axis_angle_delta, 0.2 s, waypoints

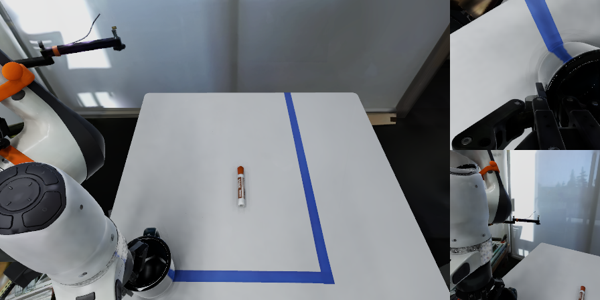R 199 -302 77, 0 0 -100, 78 62 0, 13. Camera 319 -480 631, 24 58 -78, 93 -37 0

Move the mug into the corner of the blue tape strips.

position: -0.2 0.2 3.0; rotation: 0.21 0.02 -0.98 0.4; gripper: 0.0
